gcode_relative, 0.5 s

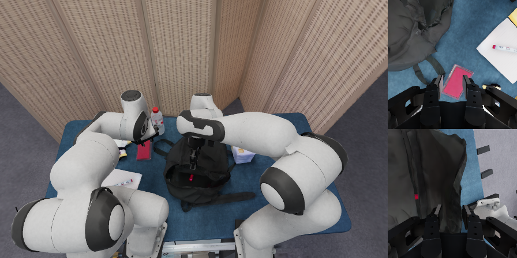R 242 53 216, -50 4 -86, -85 15 50, 32. L 326 285 231, 0 -1 -100, -58 81 -1, 32. Camera -185 29 1160, 54 4 -84, 9 -100 1

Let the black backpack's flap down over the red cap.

T1 G91 G1 X-45.0 Y-1.9 Z-29.8 A-2.5 B-16.8 C2.7 S32.1
T2 G91 G1 X-0.5 Y-0.7 Z-0.4 A0.0 B0.0 C0.0 S32.1
